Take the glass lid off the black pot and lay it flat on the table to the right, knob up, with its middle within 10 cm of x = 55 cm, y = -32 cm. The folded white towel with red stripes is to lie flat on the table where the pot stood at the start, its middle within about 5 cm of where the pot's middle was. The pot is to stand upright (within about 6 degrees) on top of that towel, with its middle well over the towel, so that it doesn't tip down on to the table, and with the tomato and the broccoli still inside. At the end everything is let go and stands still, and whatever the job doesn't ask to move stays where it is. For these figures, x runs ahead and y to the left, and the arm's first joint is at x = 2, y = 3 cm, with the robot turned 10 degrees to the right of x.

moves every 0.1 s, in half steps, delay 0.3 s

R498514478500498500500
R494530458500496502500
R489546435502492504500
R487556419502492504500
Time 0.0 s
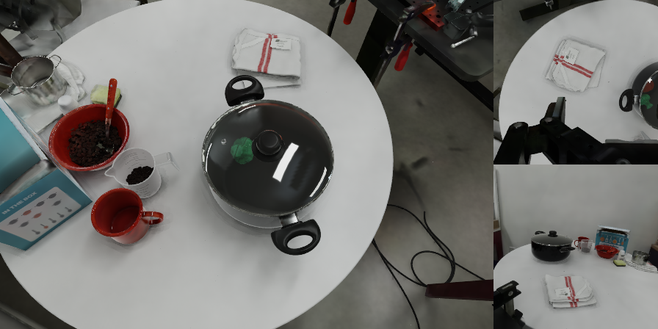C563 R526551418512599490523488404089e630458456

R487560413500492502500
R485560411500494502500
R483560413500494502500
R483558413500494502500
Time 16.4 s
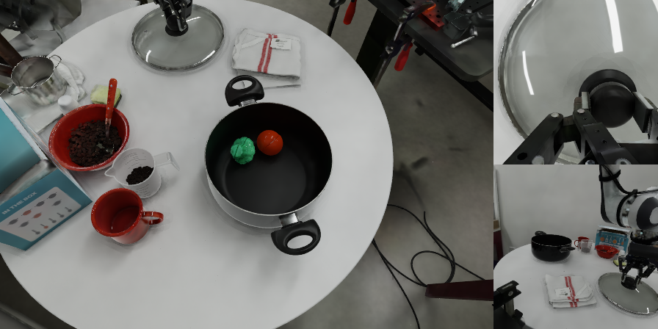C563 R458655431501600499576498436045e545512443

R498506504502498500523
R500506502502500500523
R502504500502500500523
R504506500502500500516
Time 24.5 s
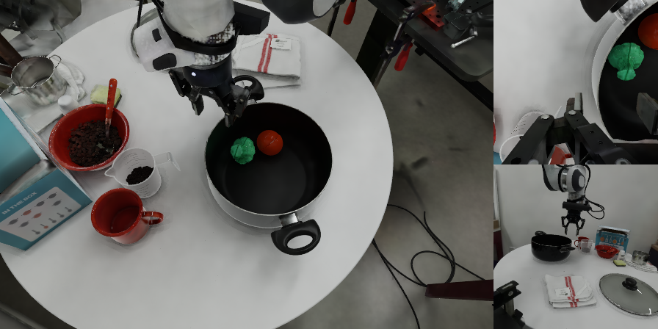C563 R487629340501600500590499456058e562501407

R496494500
R500494502
R502496504
R502498504
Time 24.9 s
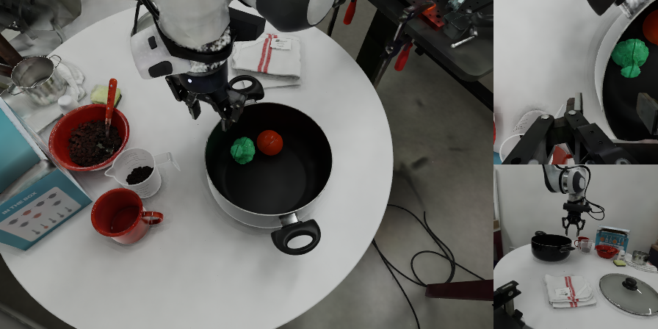C563 R485631339501600500590499457058e562504406

R502498504
R502498504
R502498504
R504498504
R504498504
R504498504
R504498504
R504498504
R502496502
R502496502
R500496500
hold
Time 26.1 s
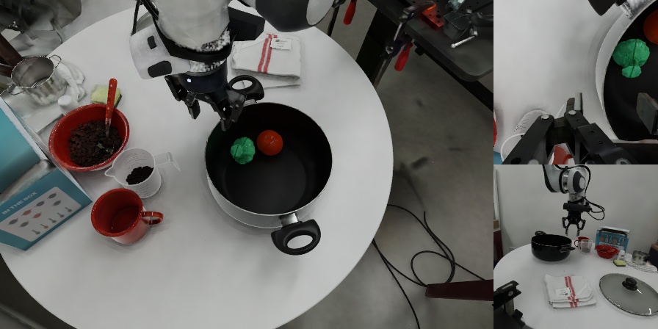C563 R485631339501600501590500457058e562504406

hold
hold
hold
R500522500
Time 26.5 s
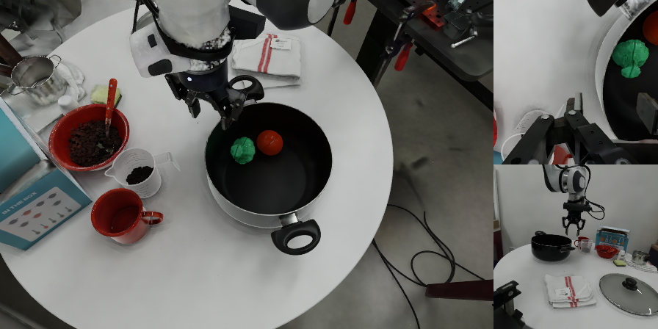C563 R485630339501600501590500457058e562503406

R500544500498498500500
R498572498
R493596495
R489588491
R487586489
R480576484
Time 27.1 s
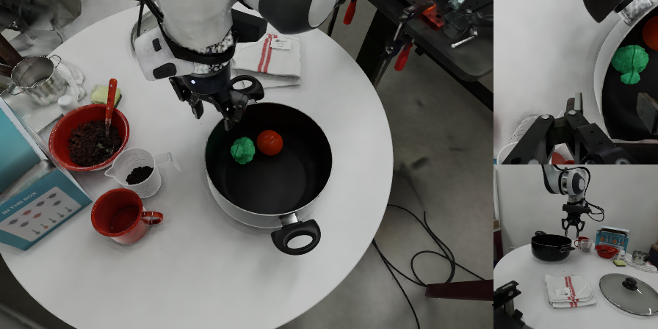C563 R487632340501600501590499457058e562504406

R478558482
R478542482
R478528482
R478518482
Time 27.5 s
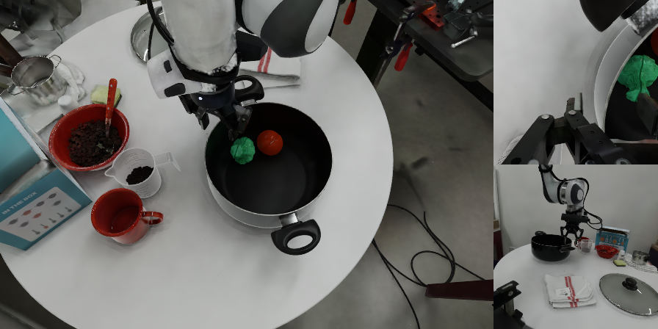C563 R488644342502600501590499456058e559510405

R478514484
R480516486498498502460
R482516486498498502460
R487518489498498502460
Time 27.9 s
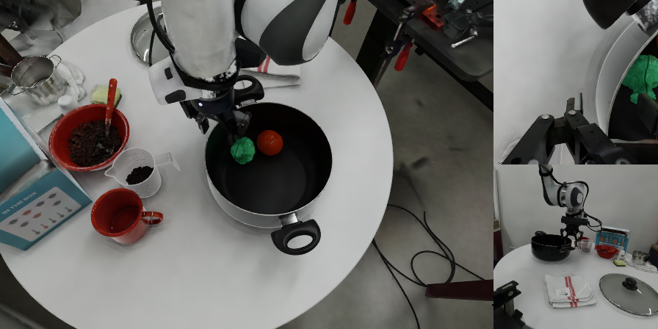C563 R488647341502600501590499456058e559513404

R491514491498498502460
R493508495500498500464
R496502496500498500474
R498496498500498500484
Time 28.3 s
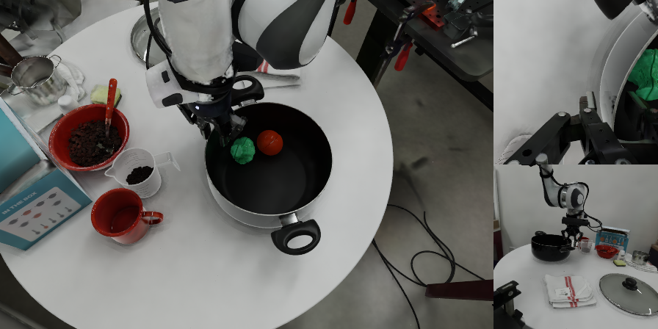C563 R486648340501600500590499456031e558514403

R502494502500500500493
R504494500
R506494499
R506494499
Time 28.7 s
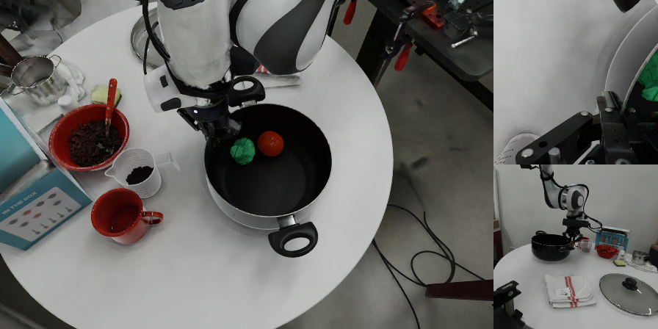C563 R485649339500600500591500458004e558516403

R506494501
R506494501
R506494501
R506494501
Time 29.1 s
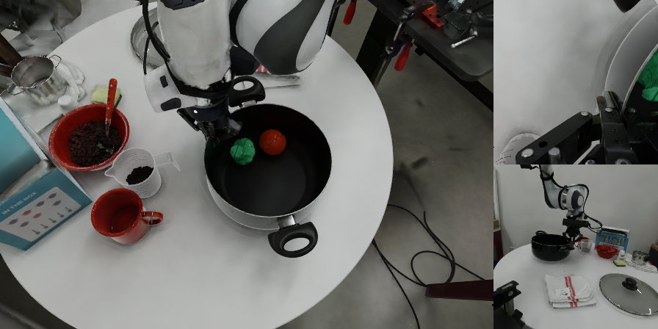C563 R485649339500600500591500458004e558516403

R506478501
R506460501
R504444502
R502428502
R502434502
R505446506
R509462507
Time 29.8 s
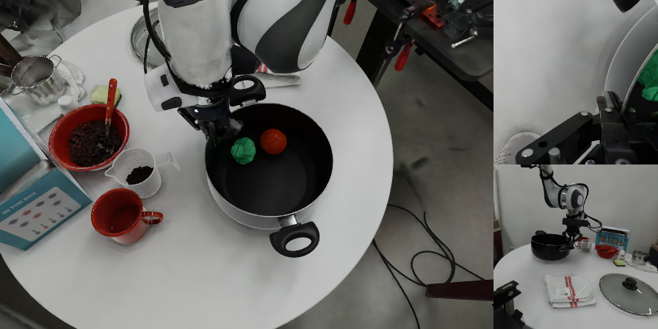C563 R485648339500600500591500458004e558515403

R509472507
R509476507
R507476505
R504476504
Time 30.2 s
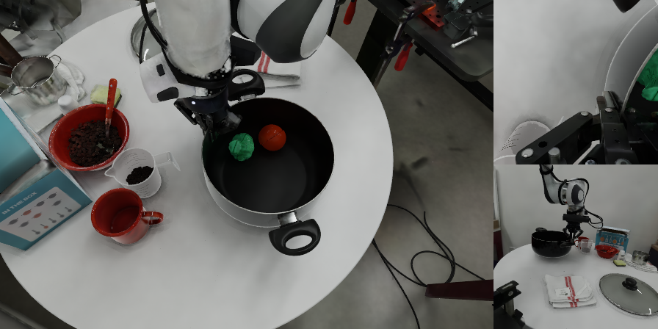C563 R484643338499600500591501458004e559512404

R502480502
R502488502
R502496500
R502504500
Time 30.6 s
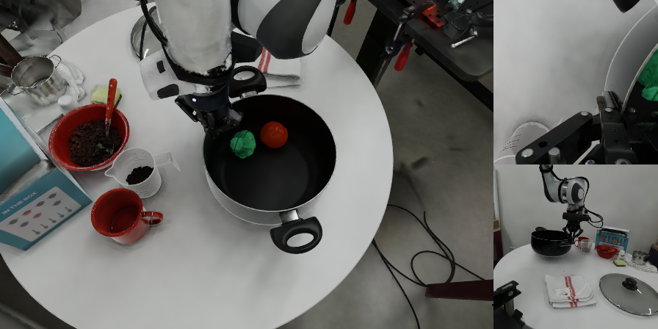C563 R485641339500600501590501457004e560510404

R502506500
R500506498
R498504496
R495502494
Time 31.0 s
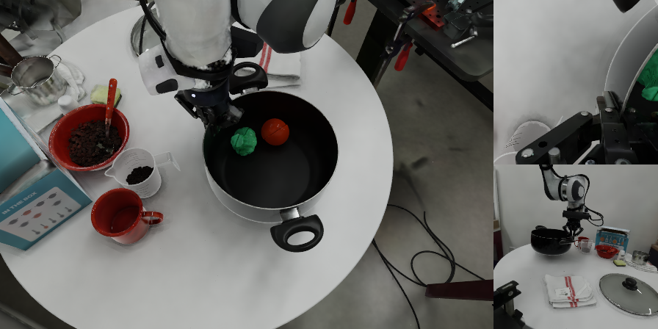C563 R485640340500600501590500457004e560509404

R495502494
R496502496
R515502512
R537502528
R559502546
R577498560
R588490569
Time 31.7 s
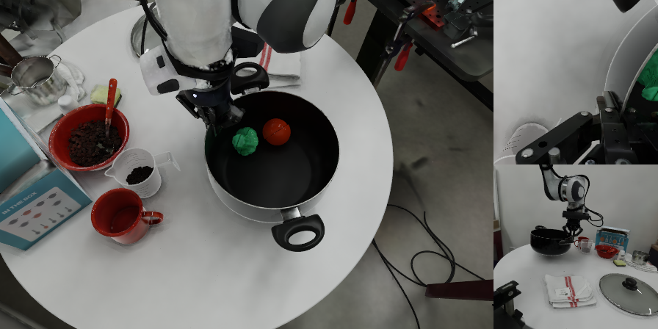C563 R486640340501600501590499457004e560508405

R568484557
R569480559
R571480561
R577482566
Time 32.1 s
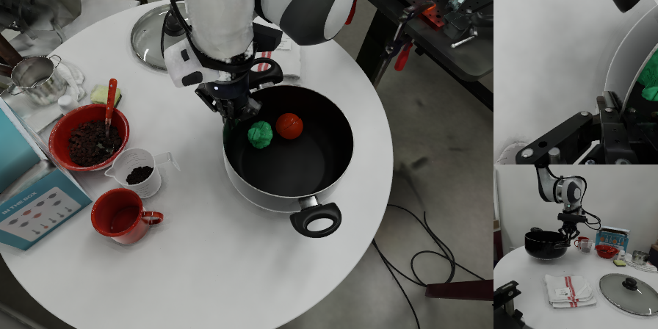C563 R495643346502600500590498457004e562503407

R562484556
R564484558
R565482562
R571484567
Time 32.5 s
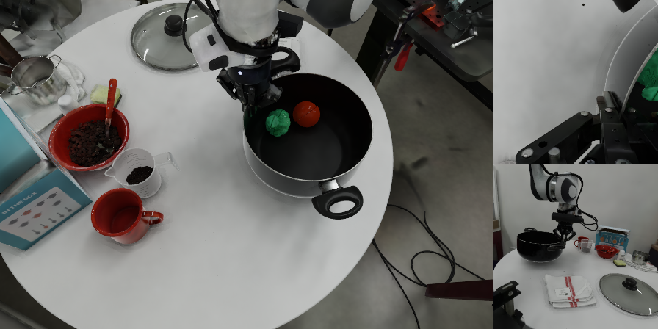C563 R505642353502600500590498458004e565496409

R556484556
R558482558
R561480560
R567480565
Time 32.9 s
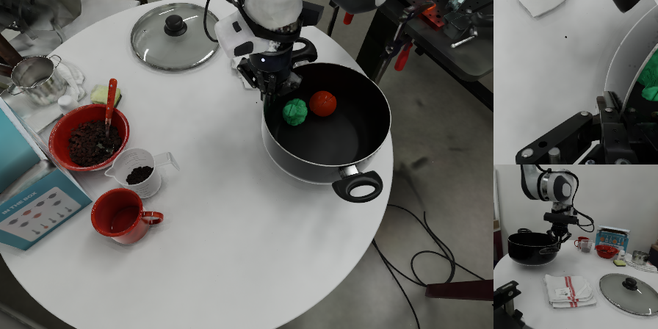C563 R513642359503600500590497457004e567491411

R554482555
R550490551
R543496544501498506496
R538502540501498506496
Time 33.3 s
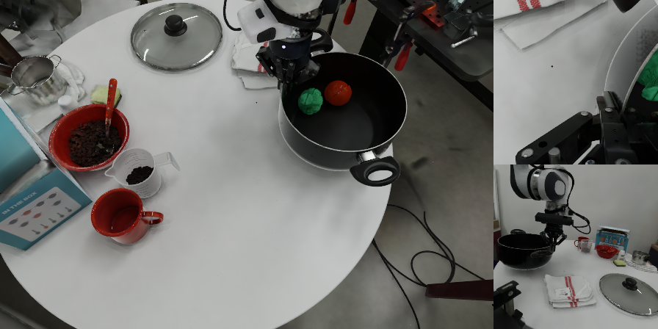C563 R523642367503600500590497457004e571486414

R536504536501498506496
R523500526501498506496
R512502517501498506496
R505504510501498508496
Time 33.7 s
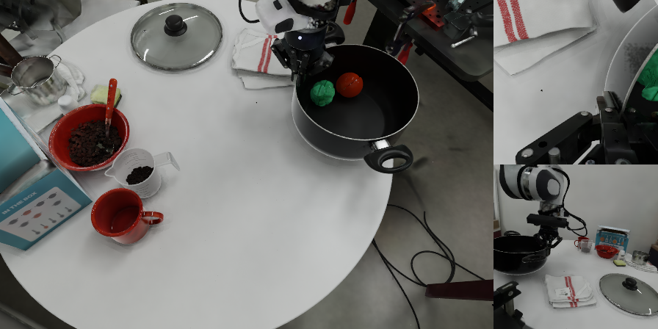C563 R530643373504600500590497457004e572483415

R501506506501500508496
R500512504501500508496
R500516504499498506496
R498520504499498506496
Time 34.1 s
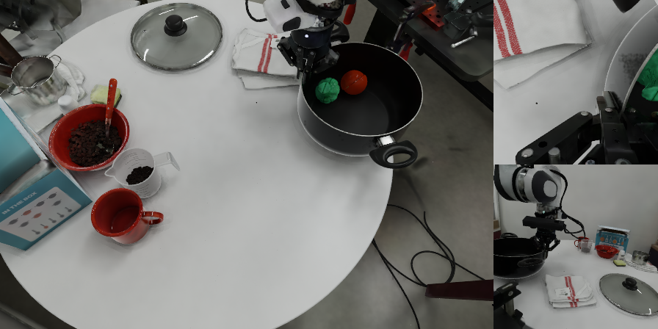C563 R533645376504600500590497457004e572483415

R498522504
R496518504
R496512502
R494508501
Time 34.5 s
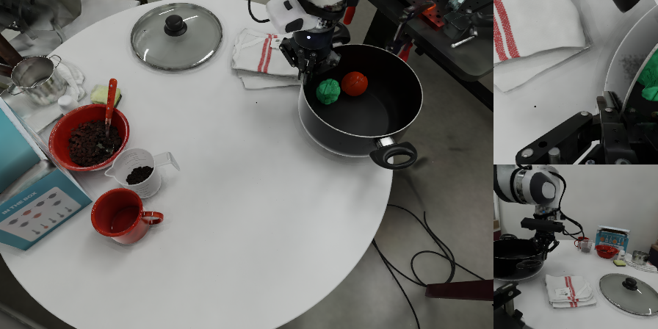C563 R534647376503600500590497457004e572484414

R494504499
R496502498500498504540
R498502498500500502540
R500502500500500502538
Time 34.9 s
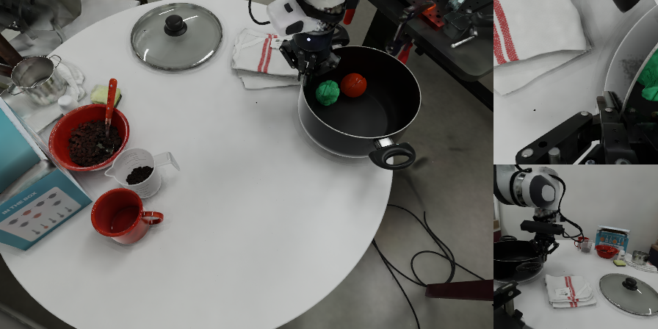C563 R534648377502600500590498457004e571485413

R500504504502500500528
R501504506502500500519
R503504506502500498510
R503504506
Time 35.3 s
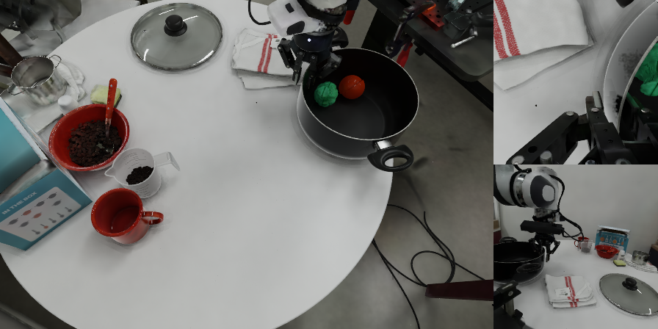C563 R534648376500600499590499457029e572485413

R502504504
R502504504
R502504504
R502504504
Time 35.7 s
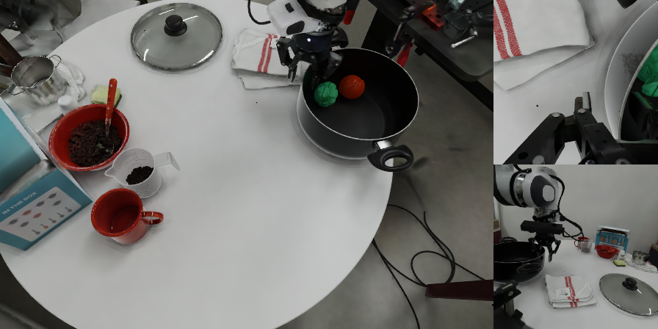C563 R533648376500600500590500457044e572485412

R502504502
hold
hold
hold
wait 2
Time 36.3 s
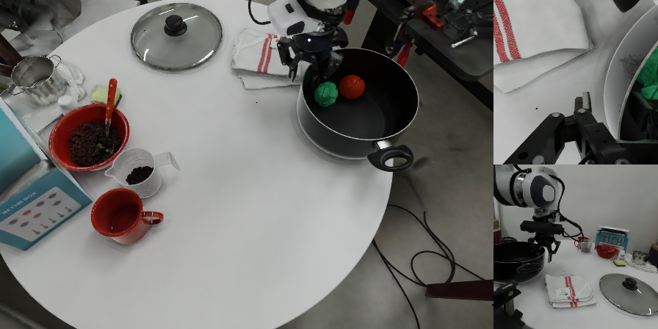C563 R534649377501600500590499457044e572485412

hold
hold
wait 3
R498470500
R498440500
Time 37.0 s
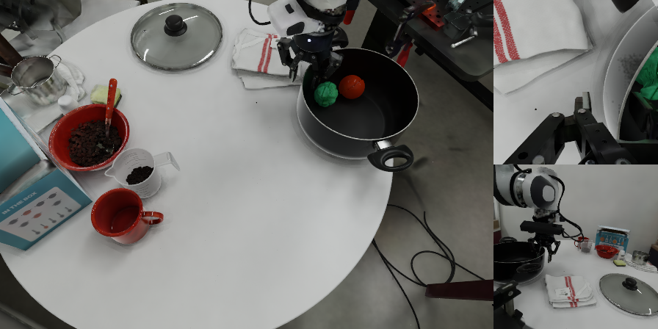C563 R534649377501600500590499457044e571485413

R498392504
R499350506
R496360517500514502500
R497386528500528502500
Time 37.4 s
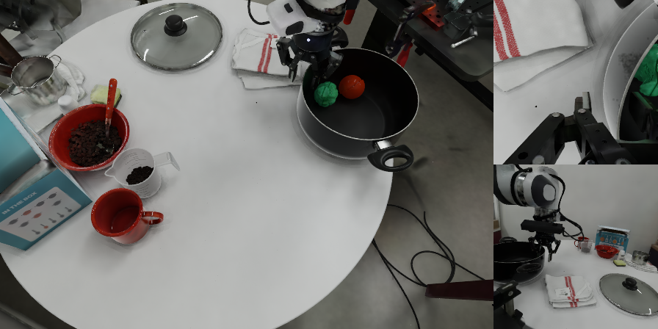C563 R533647376502600500590499457044e572484414

R498430536500542500500
R500466536500552500500
R494488535500556500500
R488496535500560500500
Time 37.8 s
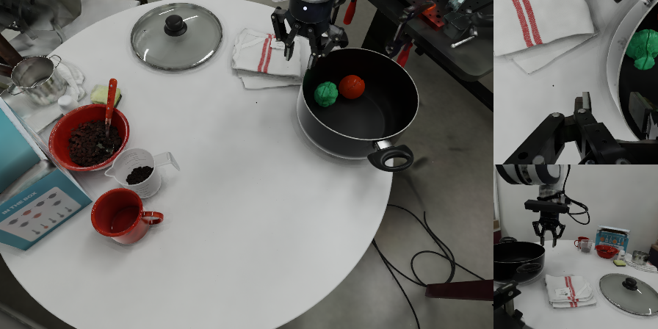C563 R529630376500600500587500452044e580474421

R485496532500560500505
R483498526500560500505
R482498522500560500507
R478500520500562500500
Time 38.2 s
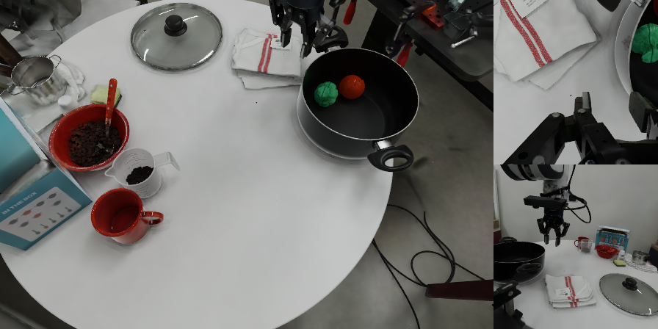C563 R527628380501600500575500433044e581472423

R476502519500562500500
R476506519500562500500
R476510517500560500500
R477512514500560500500
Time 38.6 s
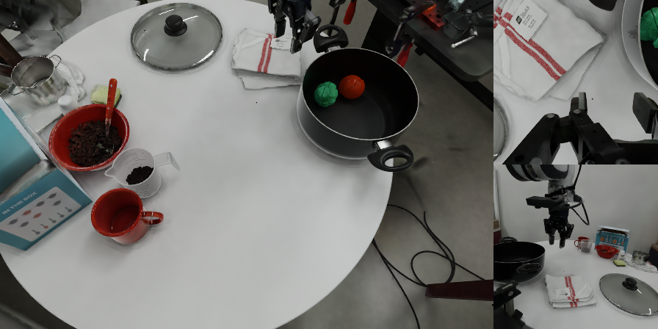C563 R523628386501600500550499413051e581472424

R477514512500560500500
R479516512500562500500
R479520510502562500505
R481522510502562500505
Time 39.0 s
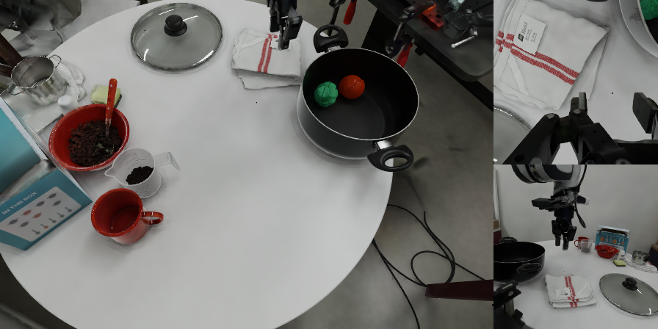C563 R519629389500600499523499403051e580473423

R477538510502552500500
R477548512500540500500
R475552513500530502500
R479542510500520502500
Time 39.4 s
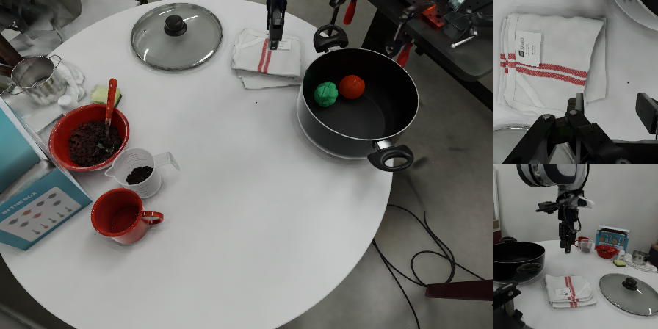C563 R516632391501600499495500400056e578476421

R481538506500514504500
R484534502498510504500
R486530499498508504500
R488528499498508504500
